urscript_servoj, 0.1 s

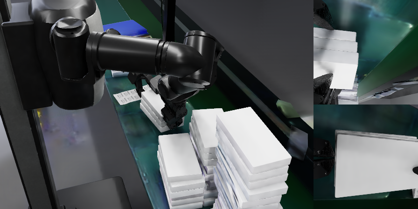R joints 84 -148 -48 -118 -52 28 -5, 354 -14 67, 20 45 -87, 94 17 30, 0. L joints 17 44 3 -103 112 57 11, 326 165 88, 35 -76 -55, 18 -52 83, 86. Camera -41 -1039 926, 25 79 -57, 95 -30 0
servoj([1.4717, -2.5846, -0.8291, -2.0602, -0.9113, 0.4915, -0.0910]) # right
rq_move(255) # right
servoj([0.2915, 0.7638, 0.0457, -1.7965, 1.9620, 0.9896, 0.1997]) # left
rq_move(18) # left

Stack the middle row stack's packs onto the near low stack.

servoj([1.4389, -2.5471, -0.8308, -2.1212, -0.9238, 0.5026, -0.1077]) # right
servoj([0.2732, 0.7647, 0.0331, -1.8246, 2.0125, 0.9981, 0.2423]) # left
rq_move(28) # left
